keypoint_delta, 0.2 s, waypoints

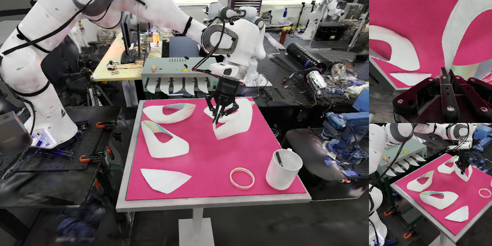R 117 475 605, -27 92 -29, 94 18 -28, 6. Camera 632, 0 63 78, 100 0 0

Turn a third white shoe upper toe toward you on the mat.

R511498490523508505514506518
